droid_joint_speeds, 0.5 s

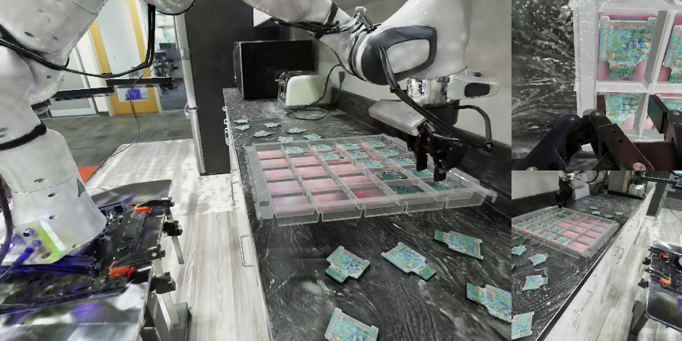R joints -4 49 -7 -74 9 137 -12, 803 -124 62, 25 -2 -97, 7 100 0, 48. Camera 334 -521 324, 17 88 -45, 98 -21 -3

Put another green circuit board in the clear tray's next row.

[-0.35, 0.07, 0.30, 0.20, -0.09, -0.36, -1.40, 0.37]
